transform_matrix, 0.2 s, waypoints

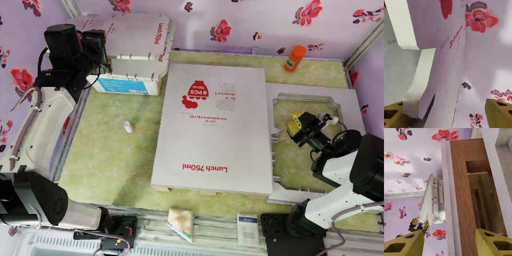R 335 -326 121, 79 61 -4, -6 1 -100, 43. L 500 275 297, 88 -12 -46, 46 -6 89, 57. Camera -6 10 803, 41 1 -91, -1 -100 -2
right matrix: 0.604 -0.060 0.794 0.335 -0.796 0.005 0.606 -0.326 -0.040 -0.998 -0.045 0.121; gripper: 0.043
left matrix: 0.131 0.457 0.880 0.500 0.991 -0.058 -0.118 0.275 -0.003 0.888 -0.460 0.297; gripper: 0.057

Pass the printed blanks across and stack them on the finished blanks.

right matrix: 0.605 -0.058 0.794 0.335 -0.796 0.003 0.606 -0.326 -0.038 -0.998 -0.045 0.121
left matrix: 0.115 0.722 0.683 0.483 0.993 -0.080 -0.083 0.279 -0.005 0.687 -0.726 0.257
